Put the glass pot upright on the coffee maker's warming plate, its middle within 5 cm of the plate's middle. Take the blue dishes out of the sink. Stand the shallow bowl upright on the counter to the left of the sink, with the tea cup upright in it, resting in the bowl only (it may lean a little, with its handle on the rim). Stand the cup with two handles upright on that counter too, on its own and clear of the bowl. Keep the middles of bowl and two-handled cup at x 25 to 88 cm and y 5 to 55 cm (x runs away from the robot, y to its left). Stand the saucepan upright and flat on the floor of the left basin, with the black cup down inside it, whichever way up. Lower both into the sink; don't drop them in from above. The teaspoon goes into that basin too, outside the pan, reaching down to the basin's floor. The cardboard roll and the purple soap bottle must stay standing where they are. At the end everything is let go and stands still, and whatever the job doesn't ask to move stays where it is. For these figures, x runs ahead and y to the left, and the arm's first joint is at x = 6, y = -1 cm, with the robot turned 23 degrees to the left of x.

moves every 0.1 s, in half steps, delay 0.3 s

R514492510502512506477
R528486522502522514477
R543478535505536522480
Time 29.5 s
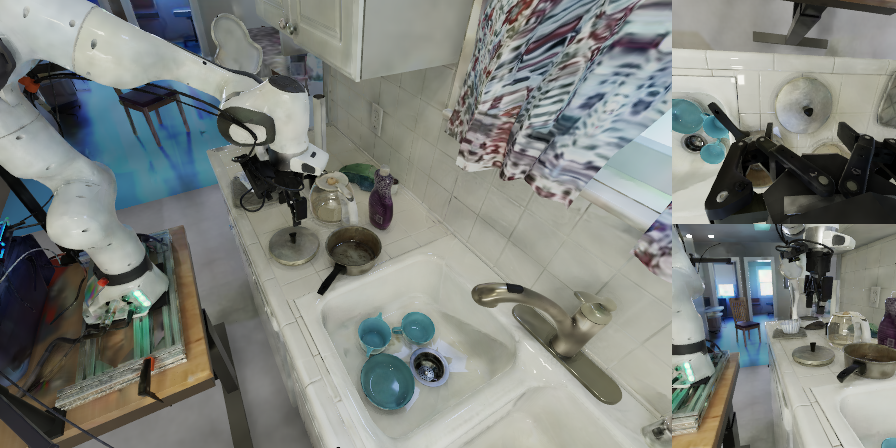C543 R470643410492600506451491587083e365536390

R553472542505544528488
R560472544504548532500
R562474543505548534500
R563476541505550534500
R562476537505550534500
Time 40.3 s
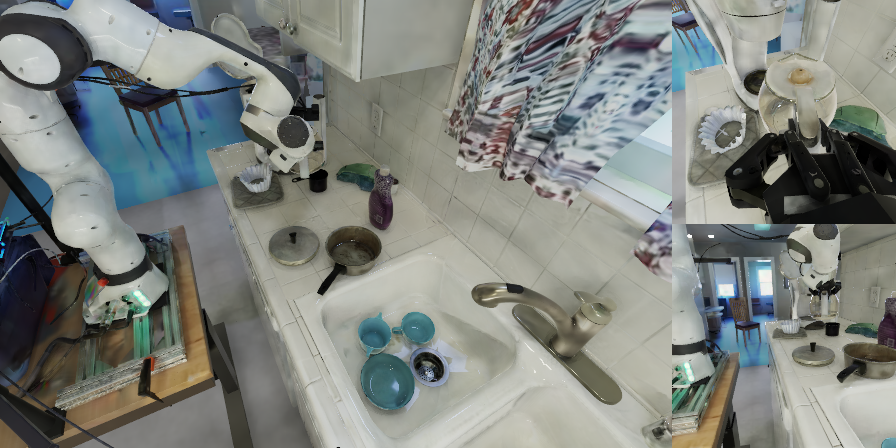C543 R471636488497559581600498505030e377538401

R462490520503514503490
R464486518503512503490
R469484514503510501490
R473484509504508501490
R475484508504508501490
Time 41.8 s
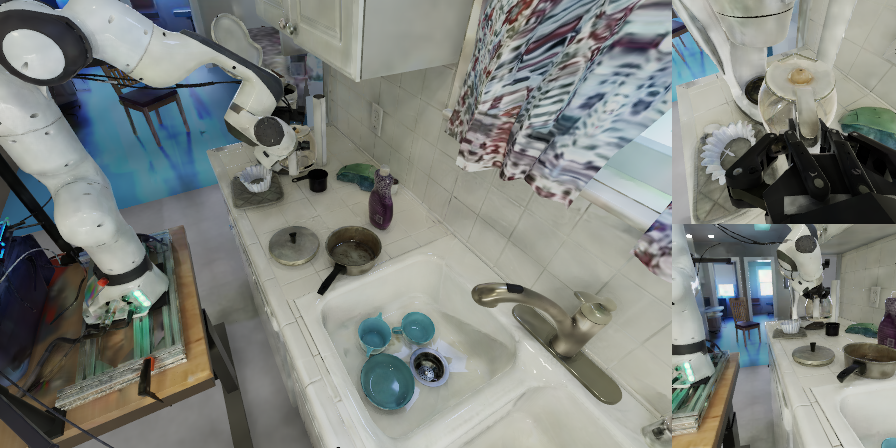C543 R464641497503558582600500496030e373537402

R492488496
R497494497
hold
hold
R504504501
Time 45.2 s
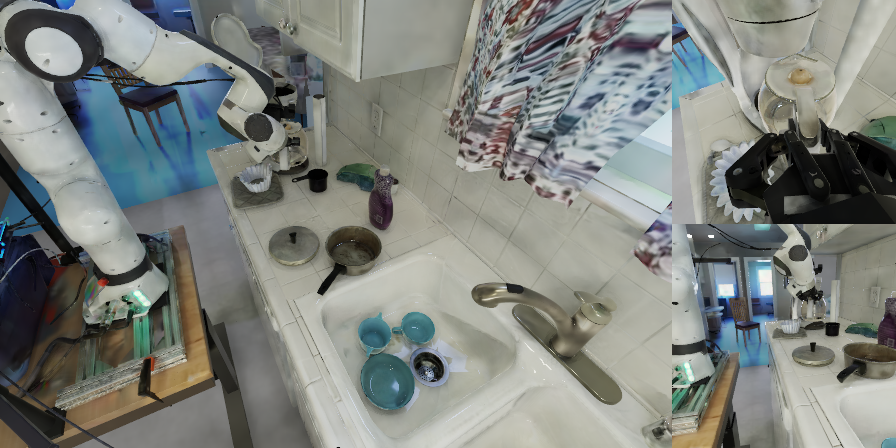C543 R454644511503557582600503495030e374538407

R484504543
R490504535
R492504528
R493504525
R493502523
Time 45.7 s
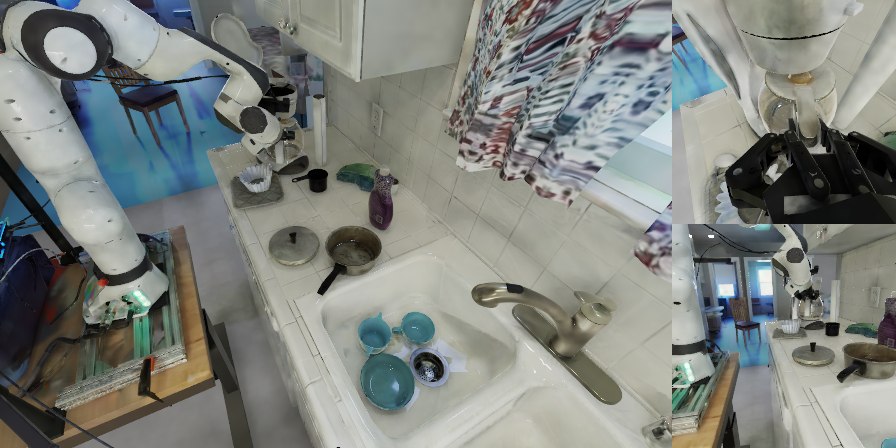C543 R449644521503557582600502495030e375539410

R493502519
R495504516
R495504516
R495506516
R496504514
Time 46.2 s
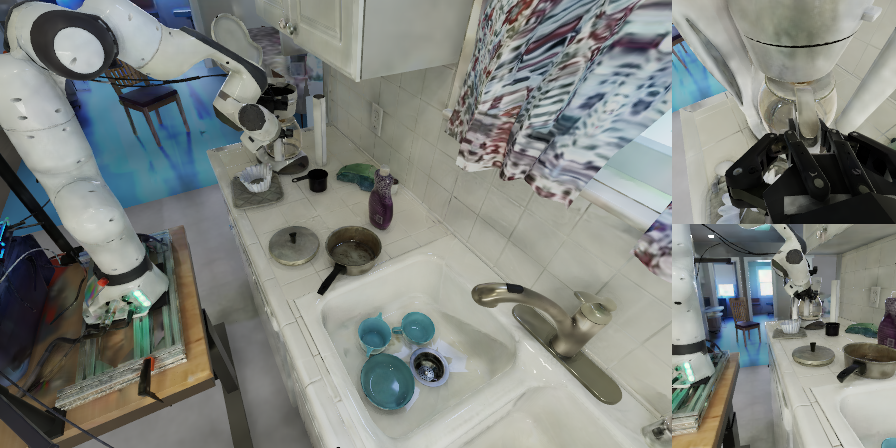C543 R448644525503557582600502495030e376539412

R499504509
R501502504
hold
R503502501500500494490
hold
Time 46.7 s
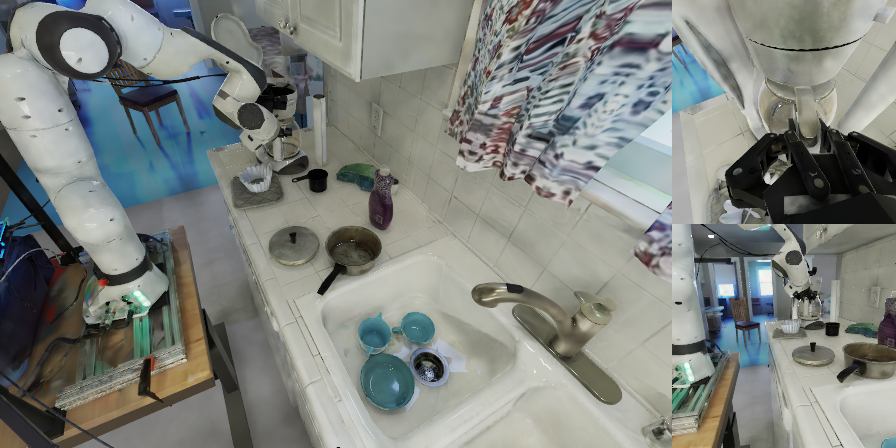C543 R447645527503557582600502495030e376540413

hold
hold
hold
hold
hold
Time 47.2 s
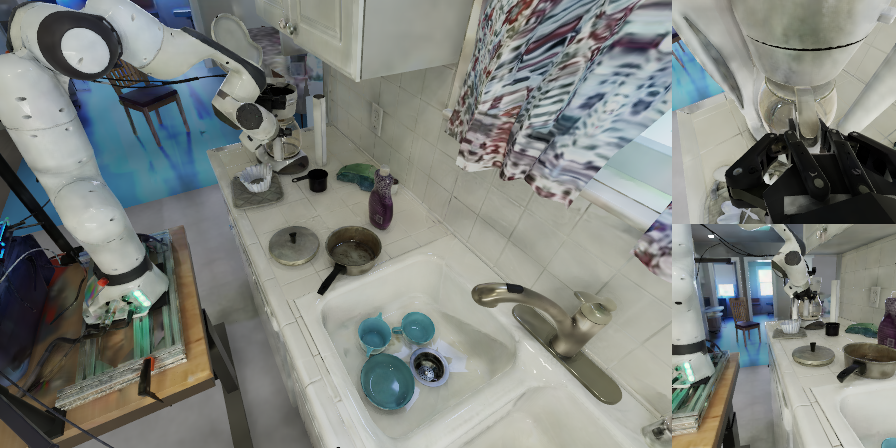C543 R446645527504557582600500495030e376540413

hold
hold
hold
hold
hold
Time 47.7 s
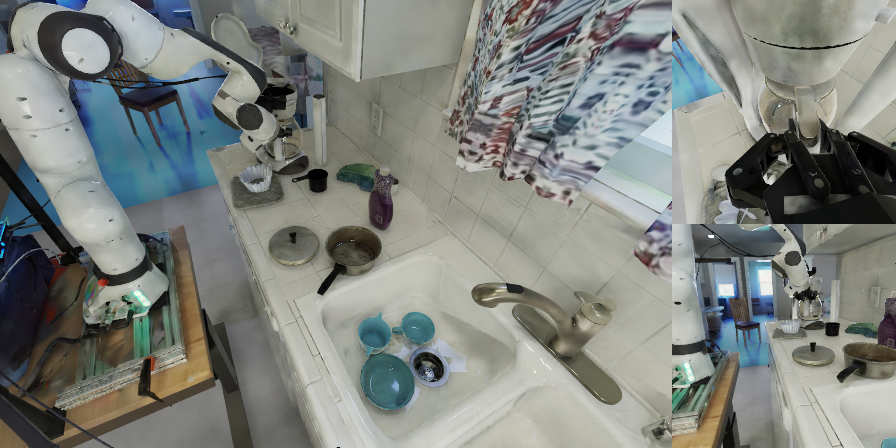C543 R447645527505557582600499495030e376540413

hold
R498500501500500500525
R498500501500500500525
R498500501500500500525
R497504497498498501518
R493510492498498501510
R493512492
R493512492
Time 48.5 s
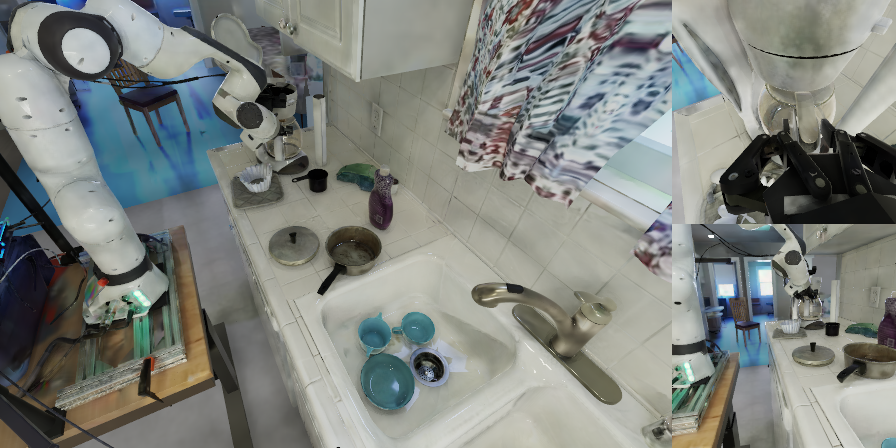C543 R448643528505556583600499494052e376540413

R493510492
R496508495
R497504497
hold
hold
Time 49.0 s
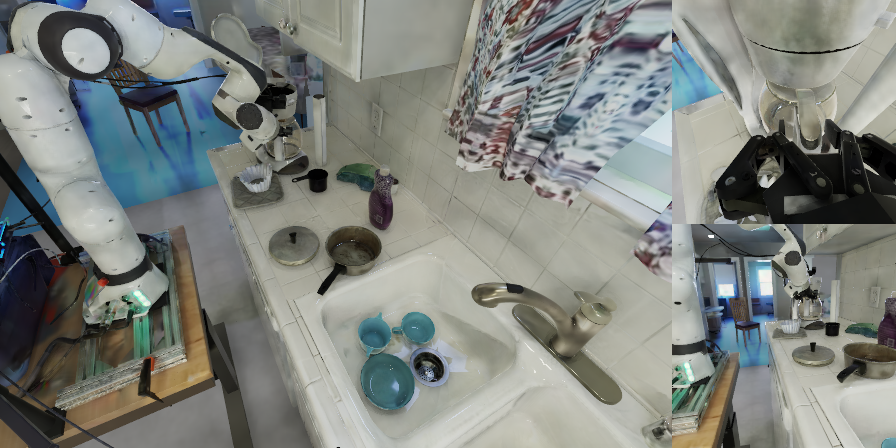C543 R447645527505557582600500495054e376540413

hold
R500478466
R498458435
R507448410499500503484
R509444396499500503484
R510448394497498503487
R502460420497498505495
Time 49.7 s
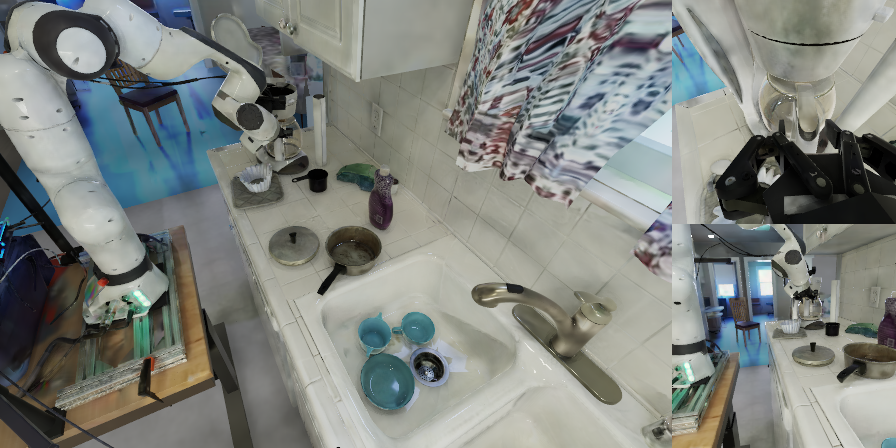C543 R448643522504558581600497497052e374539410

R509474424497496505500
R517484423495496504500
R528490416492494502500
R524490431495496504500
R529492432494496502500
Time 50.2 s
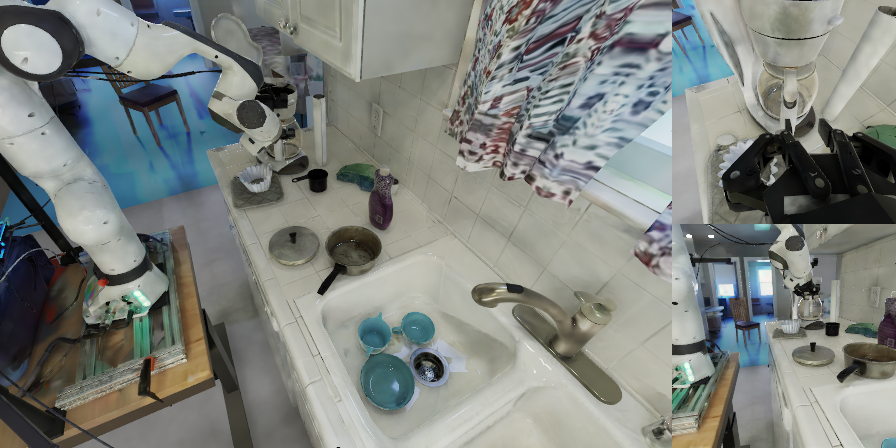C543 R452638506502560580600496501038e369536402

R532494429492494502500
R538496423490492501500
R532492437492494502500
R539490439494494502500
R544492440492492501500
